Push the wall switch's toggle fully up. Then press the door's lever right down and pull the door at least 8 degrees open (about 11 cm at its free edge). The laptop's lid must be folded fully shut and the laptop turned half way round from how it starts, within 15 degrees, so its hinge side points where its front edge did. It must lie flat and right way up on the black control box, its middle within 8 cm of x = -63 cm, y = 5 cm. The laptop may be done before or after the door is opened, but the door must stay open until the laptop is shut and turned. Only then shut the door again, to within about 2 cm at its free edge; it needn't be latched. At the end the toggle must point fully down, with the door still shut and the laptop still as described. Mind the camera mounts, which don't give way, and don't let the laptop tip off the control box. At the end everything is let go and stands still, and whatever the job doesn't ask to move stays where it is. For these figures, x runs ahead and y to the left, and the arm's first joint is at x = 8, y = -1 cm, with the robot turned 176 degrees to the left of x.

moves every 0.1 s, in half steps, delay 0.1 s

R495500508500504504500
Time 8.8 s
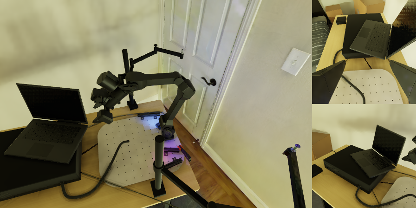C546 R430645377425564483479502598086

R490500518501508509500
R472502553501522528500
R454502585500536545500
R448504601500542552500
R449502603500542552500
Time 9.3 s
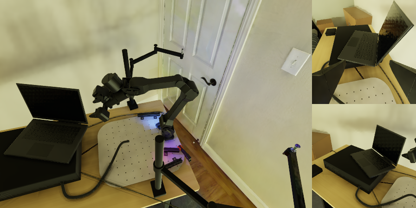C546 R423646389411546497496498600086

R467500568499528536500
R483500537500514519500
R493496511500504507500
R498498504
hold
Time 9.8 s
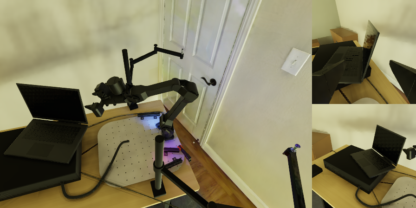C546 R417646402404525514514500599086

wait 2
R493498500
R487498501
R463498504499500498500
R442496506
R430490501500500496500
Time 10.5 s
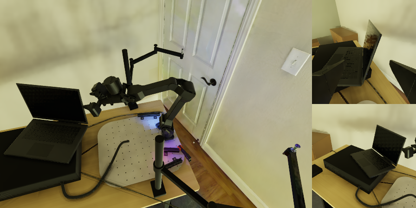C546 R410646403404526514514500599086

R427490493
R439482463500500496500
R452480435499500494500
R467480405498494489500
R475486388496490486500
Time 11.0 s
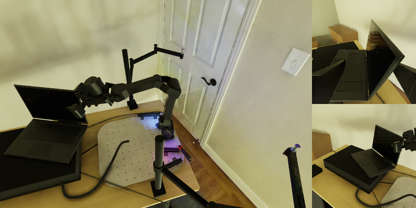C546 R396642392406532514514499599087

R482504377497486483500
R486520376497482480500
R487542378497480480500
R489556384498482482500
R488576394500484481500
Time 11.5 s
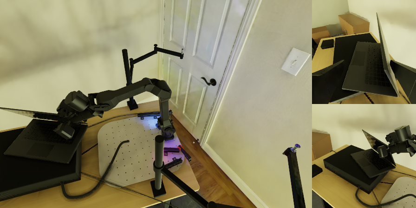C546 R393648365411545501501500600087

R487588404500486481500
R489598418500490481500
R489604429501492483500
R491600449500496488500
R493592459499496491500
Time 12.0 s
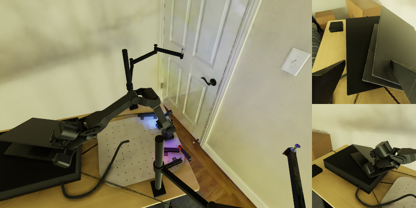C546 R390671344419559493492500600087

R497578476500498493500
R498564482
R499548491
R500540496
R501524497
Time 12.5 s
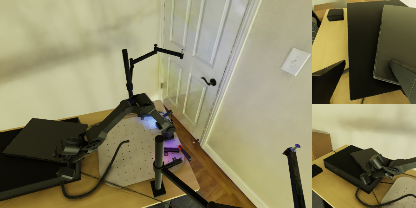C546 R390687339421561492490501600087

R501516497
R501516502
R503512501
R503512501
R503514501
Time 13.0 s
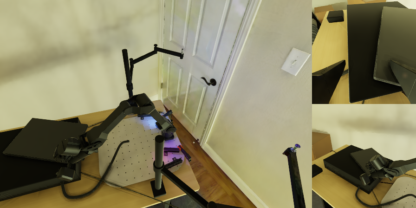C546 R389687339420560492491501600087

R503514501
R502512499
R502512499
R502512499
R503512501
R503512501
R503514501
R503514501
R502512499
R503506501
R506500501
R514476503498500497500
R521452508494502499500
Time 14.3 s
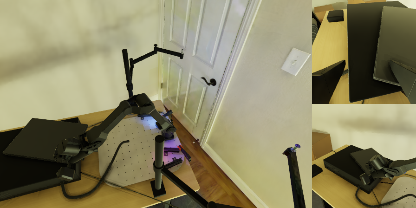C546 R390687339421561492490501600087

R528452530467516500470
R530466552443528500470
R536494577418540497484
R539504589405548498506
R539510593397550498500
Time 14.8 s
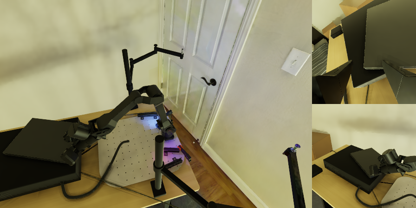C546 R399680353418555483517550585058

R539510593397550498500
R537508597411542501500
R535510605426538502500
R529510614450526507500
R527512622467518511500
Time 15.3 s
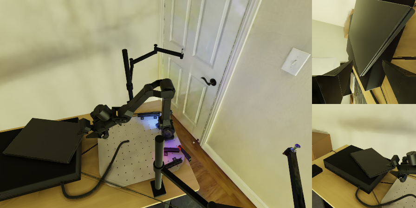C546 R407682376411541480536590526057

R521516609479512511500
R519522594482508509500
R506536548489500505500
R495546515495492503500
R491534494498492501500
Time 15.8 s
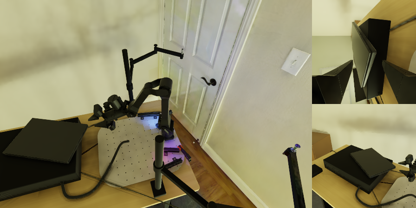C546 R410689397407531480530595508057

R495518496
R497506495
hold
hold
hold
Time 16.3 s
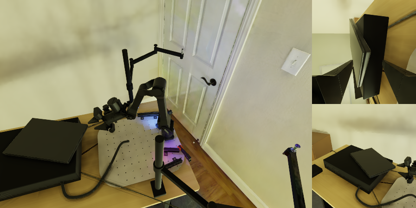C546 R409691397407531478530595508057

R497502499
R493502497
R477502493501498502500
R463502490
R454502486498496501500
R451504486
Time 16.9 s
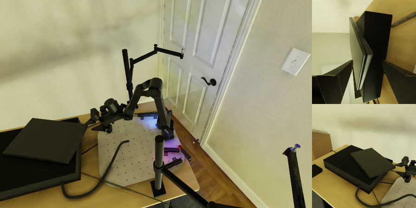C546 R403692395408530477529595509057

R452504488500496500500
R457504487
R471502492
R485502495
R494502499500500500460
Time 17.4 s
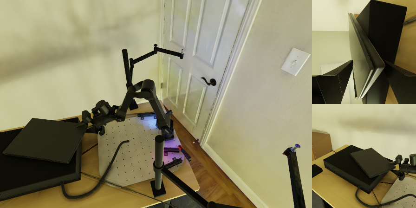C546 R395693392408531474529595509057

R497500499500500500460
R498498501501500502460
R500500500500500500472
R500502500500500500473
R500500500500500500473
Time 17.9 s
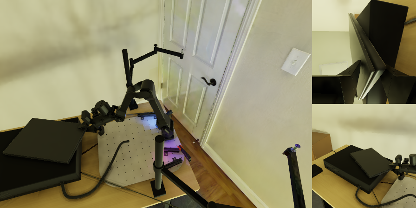C546 R394693392408530474529595509028

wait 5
R500498500
R500492500
R500478500
R500464500
R498442501499508503490
R496426500498516508490
R493414504496524509475
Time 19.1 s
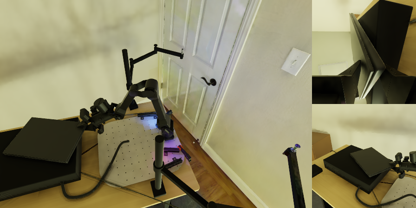C546 R394685391408531478530595508024

R490408506497528511477
R495426510497522511479
R502450515499516510481
R512468519499508513481
R519476519499504517481
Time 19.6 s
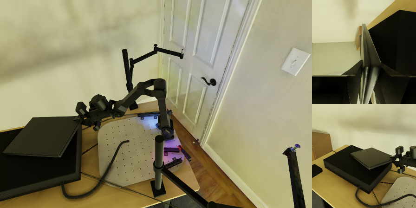C546 R394674392404527491527596503019

R525484517500502514490
R527484516499502513490
R525484517499502510490
R525484517500500507490
R524482516
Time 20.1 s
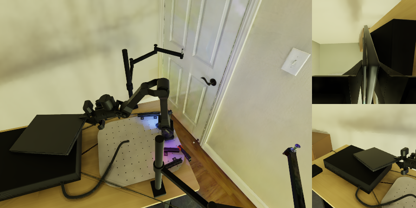C546 R400674396403521492521598502017

R526482515
R526482515
R526484515
R526484515
R524482516
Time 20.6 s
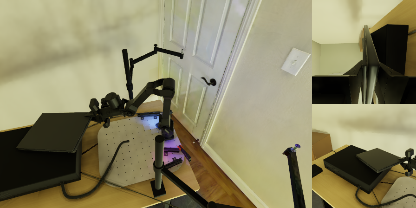C546 R406674399402521492521598501017

R525484517
R525484517
R526484515
R525484513
R524484516
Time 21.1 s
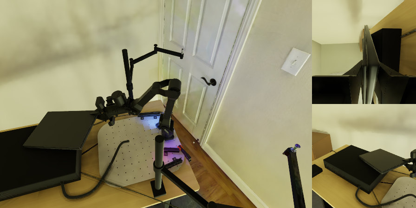C546 R414674403402520492520598501017

R524486516502500503490
R526484515
R525484513
R528486492503498501490
R530486469502492496490
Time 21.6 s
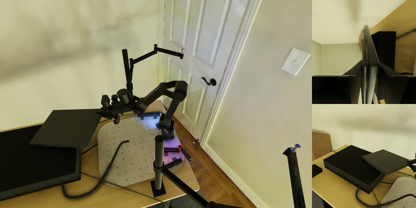C546 R420674405403521492521598502017

R535488428500484493490
R536490399500478493490
R532490378501474497490
R526490375500472500490
R516490372498470501490
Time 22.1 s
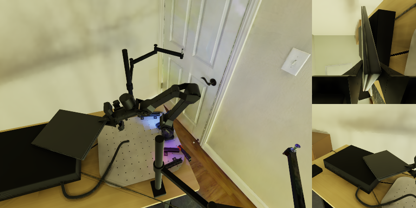C546 R428672385406527480526596507017

R511490370497470502490
R502488371497474502490
R496486373497478502490
R485488375497480502490
R478486375497484502490
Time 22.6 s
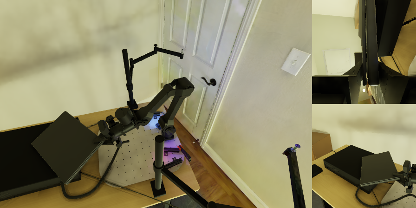C546 R428672354413528460524596513017

R469484375495488503490
R461480378495492503490
R452474382496496505490
R445470386496498505490
R437466391494502506490
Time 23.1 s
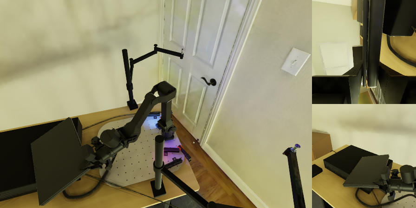C546 R418674322417531454526595516017

R430466395493504507490
R428464408493506507490
R429464417494508506490
R452464445494506506490
R472468470494502506490
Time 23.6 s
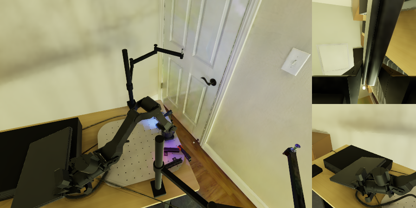C546 R402674301414530459527595514018

R490472487496500505490
R497470495496500505490
R501470497494498506490
R499470498494498506490
R500470496494500506490
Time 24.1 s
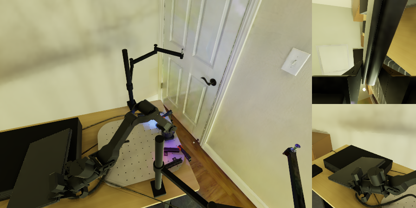C546 R401674300414530459527595514018

R498468497494500506490
R501478497
R501484497
R501492497
R501496497
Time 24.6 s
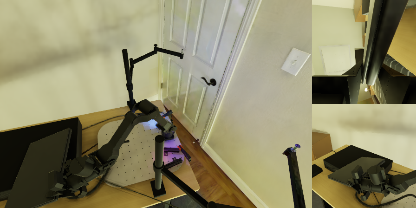C546 R401671300413528459525596512018

R502496499
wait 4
R498500501
R498502501
R494500506
R490500511499500503490
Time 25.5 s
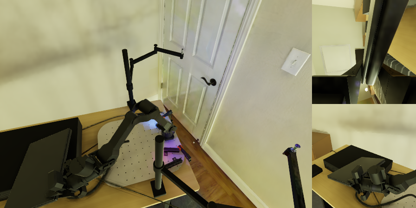C546 R401671300413528458525596512018

R488500515498500504490
R485500517498500504490
R482504521499502503490
R482504523500502504490
R482506523500502504490
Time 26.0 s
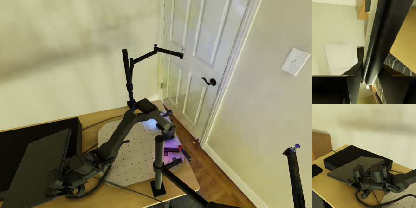C546 R399670301414524455522597510019

R480506524499504503490
R480504524498504504490
R480504524
R481506526499504503490
R481506526
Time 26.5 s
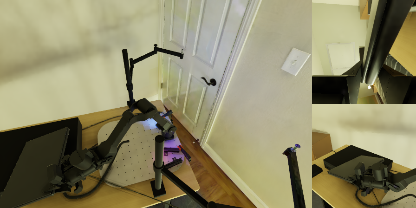C546 R396670304413520454518598508019

R480508524
R478504525
R478502525
R479504527
R481504526
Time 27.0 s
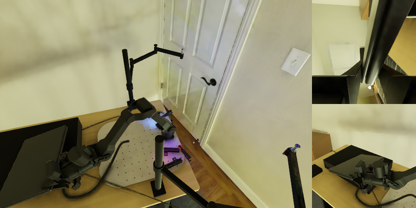C546 R393670308413519454517598508019

R481506526
R479506527
R478504528
R478504525501504502490
R480506524
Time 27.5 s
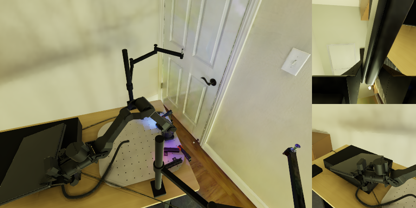C546 R389670311413519454517598508019

R481508526
R481504526
R481504526
R479502527
R479504527
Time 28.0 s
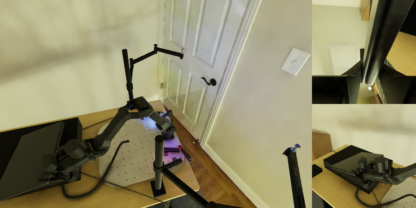C546 R386670315413518454517598508019

R478504525
R480504524
R481502526
R479504527
R479504527
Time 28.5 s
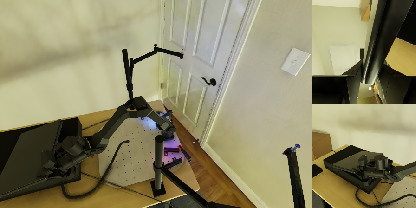C546 R383670318413518454517598508019

R481502526
R481502526
R479504527502502499490
R479504527
R479502527
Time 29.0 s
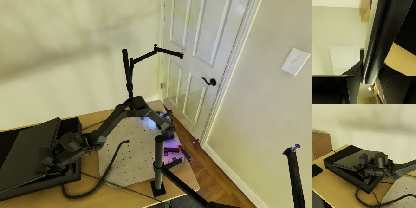C546 R380670322414519453517598508019

R483502525
R481502526
R481502526
R479504527
R481504526
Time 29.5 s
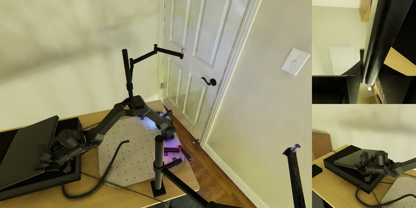C546 R376670325414519453517598508019

R481504526
R479502527
R479502527
R481502526
R482502528
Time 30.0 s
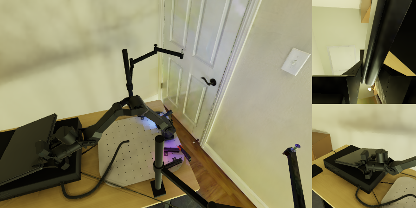C546 R373670329414519453517598508019

R482502528
R479502527
R479504527
R480502529503504501490
R480502529
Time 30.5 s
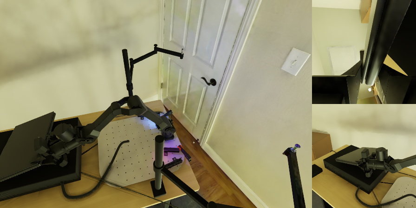C546 R369670333414519453517598508019

R481502526
R483500525
R483500522
R483500522
R487500520
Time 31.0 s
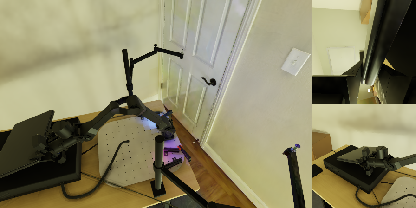C546 R366671336414519453517598509019

R492500517
R494500513
R495500510
R496502512
R496502512
R495500510
R496500509
R497500507
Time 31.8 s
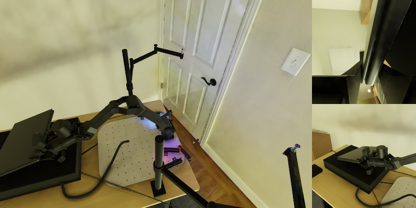C546 R365671338414519454517598509019

R498502504
R499500503
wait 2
R498502501
R498502501
R494498506
R492498510
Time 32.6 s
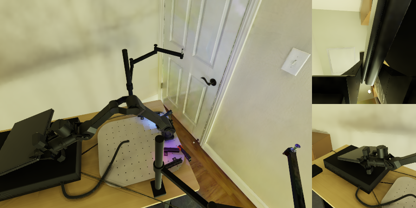C546 R365671339413519454517598508019

R487500513
R485498514
R487498513
R487496513
R489498512
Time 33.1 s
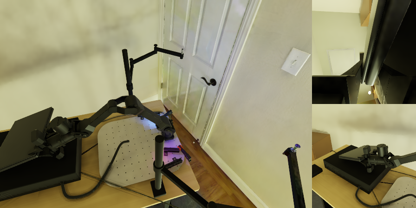C546 R361671343413520455518598508019

R487498510
R487498510
R486498511
R489508509505498492514
R492516505509498485512
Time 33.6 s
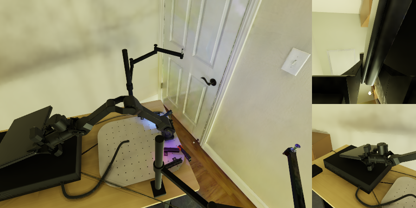C546 R358671346413521455519598509020

R496530500514498473529
R497550499516500462512
R500558496517500459505
R502564492518500461500
R501554490515500464500
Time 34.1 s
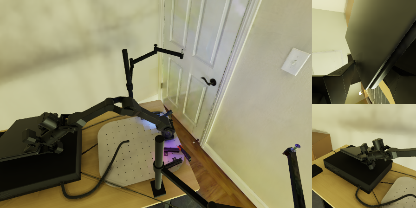C546 R357677346421547460541588522051

R500552493515500467500
R502538496508500476500
R502528499503500486500
R502522499500500493500
R502516499
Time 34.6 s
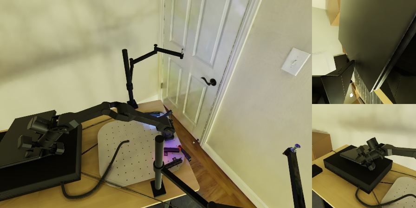C546 R357682345429561463553580529051

R503512498
R503514501
R503516501
R501512502
R502508499
hold
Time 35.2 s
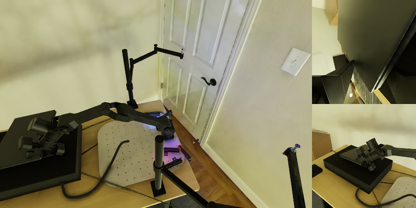C546 R357684345430562463555579529051

hold
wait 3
R503500501
R509500506
R514502508
R517504508
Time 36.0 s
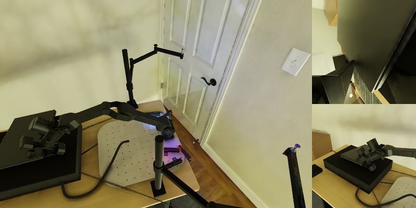C546 R358684347430562464555579528051

R519504504
R521504503
R521502503
R527504505
R531504504
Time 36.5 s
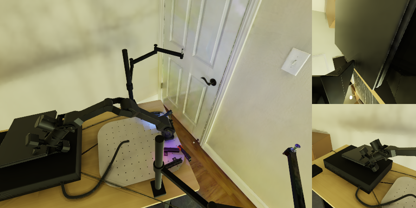C546 R362685351429562466555579528051

R542492507
R550480511
R547464530501502502508
R539454544502506503507
R521488579505516508505
